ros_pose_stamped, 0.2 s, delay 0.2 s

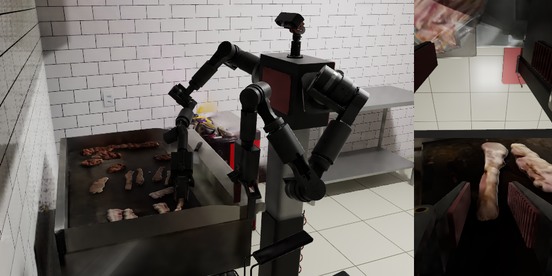R 477 114 17, 29 83 -47, 94 -33 0, 38. L 376 464 135, 2 -1 -100, 1 -100 1, 86. Camera 845 1408 756, -32 -88 -34, -94 35 0
right_pose: {position: {x: 0.4774, y: 0.1141, z: 0.0169}, orientation: {x: -0.699, y: -0.496, z: -0.420, w: 0.298}}
right_gripper: {position: 0.0379}
left_pose: {position: {x: 0.3761, y: 0.4639, z: 0.1354}, orientation: {x: 1.000, y: 0.004, z: 0.009, w: 0.004}}
left_gripper: {position: 0.0856}

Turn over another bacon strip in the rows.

right_pose: {position: {x: 0.4766, y: 0.1139, z: 0.0155}, orientation: {x: -0.700, y: -0.494, z: -0.419, w: 0.301}}
right_gripper: {position: 0.0313}
left_pose: {position: {x: 0.3745, y: 0.4627, z: 0.1336}, orientation: {x: 1.000, y: 0.004, z: 0.009, w: 0.005}}
